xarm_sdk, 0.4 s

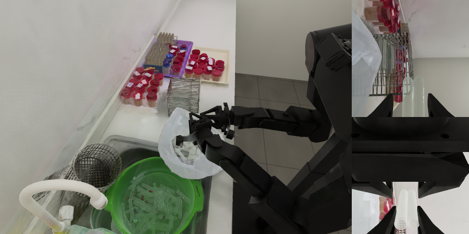R 348 -108 168, 98 19 2, 0 -10 100, 21. L 390 -94 167, 57 -82 -8, 1 -9 100, 34. Camera 338 452 749, 14 -67 -73, -98 -20 0
right.set_servo_cartesian([348.2, -108.0, 168.1, 89.1, -5.4, 101.0])
right.set_gripper_position(176)
left.set_servo_cartesian([389.5, -94.3, 166.8, 94.8, -2.5, 34.8])
left.set_gripper_position(288)

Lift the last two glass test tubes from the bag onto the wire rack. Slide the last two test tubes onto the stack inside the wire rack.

right.set_servo_cartesian([313.5, -170.6, 151.4, 87.2, -28.5, 101.7])
right.set_gripper_position(119)
left.set_servo_cartesian([358.0, -51.8, 171.0, 95.0, -2.3, 34.9])
left.set_gripper_position(299)
